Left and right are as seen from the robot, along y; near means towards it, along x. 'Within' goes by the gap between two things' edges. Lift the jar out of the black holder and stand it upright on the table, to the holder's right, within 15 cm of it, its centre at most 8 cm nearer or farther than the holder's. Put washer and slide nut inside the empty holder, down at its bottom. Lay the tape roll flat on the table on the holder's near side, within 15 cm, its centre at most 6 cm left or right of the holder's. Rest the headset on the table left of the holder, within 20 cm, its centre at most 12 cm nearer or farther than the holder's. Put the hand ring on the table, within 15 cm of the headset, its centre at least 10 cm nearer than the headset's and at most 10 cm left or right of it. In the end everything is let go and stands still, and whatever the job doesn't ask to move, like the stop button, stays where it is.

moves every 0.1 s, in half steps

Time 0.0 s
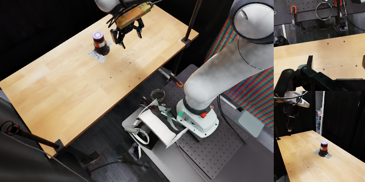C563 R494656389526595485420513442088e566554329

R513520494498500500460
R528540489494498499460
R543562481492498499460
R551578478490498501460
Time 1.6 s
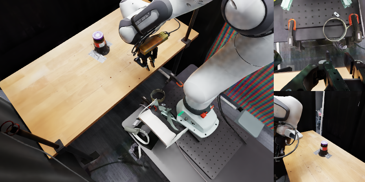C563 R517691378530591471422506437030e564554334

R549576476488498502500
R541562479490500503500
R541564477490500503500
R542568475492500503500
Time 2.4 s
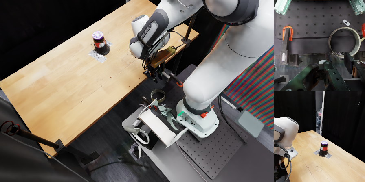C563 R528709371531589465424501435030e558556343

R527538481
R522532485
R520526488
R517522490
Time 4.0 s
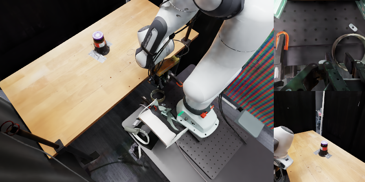C563 R534719366530589465423500436030e553557349

hold
hold
hold
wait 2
R504512497
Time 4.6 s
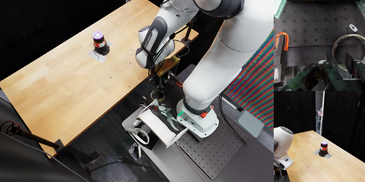C563 R534719366529589464423500436030e553557349

R507524493
R511532489
R509530489
R509530489
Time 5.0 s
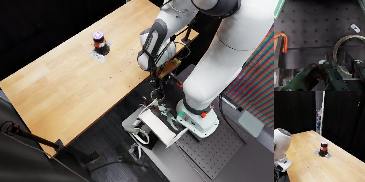C563 R535721365528589465423500436030e552558350

R507528491
R507526493
R507526493
R507526493
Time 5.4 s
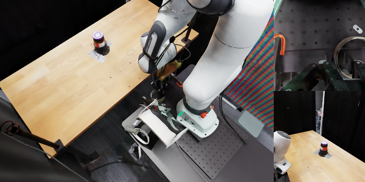C563 R536725364528589465423499436030e550559353

R507526493
R505520495
R504516497
R502512498
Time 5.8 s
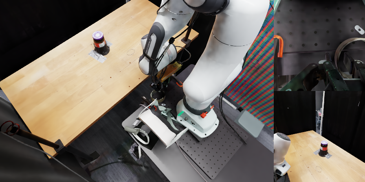C563 R537727363528589465423499436030e548560356

R502508500
R502508500
R500506500
R500506500
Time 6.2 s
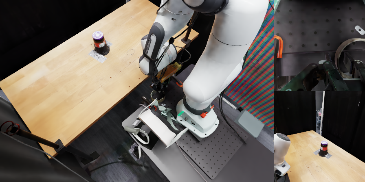C563 R537727363529589465423499436030e548560356

R500506502
R499504504
R498502504
hold
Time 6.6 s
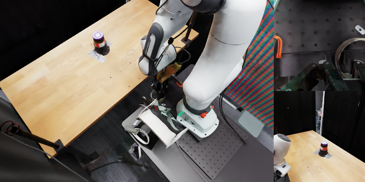C563 R537728363529589464423499436030e547561357

hold
hold
hold
R502498500500500498470
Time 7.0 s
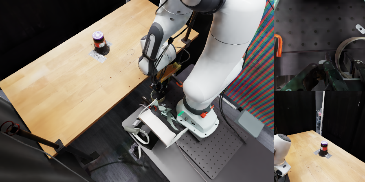C563 R537728363529589465424499436029e547561357

R502498500500502498470
R502498498500502498473
R500498498500502498483
R500498498500502498492
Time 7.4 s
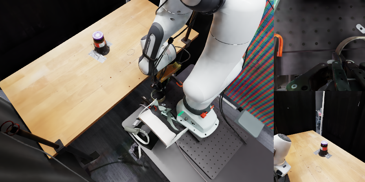C563 R537728363529589465423500436005e547561357

R501498496500500498495
R501498496500500500495
R501498496500500500495
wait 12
R500474498
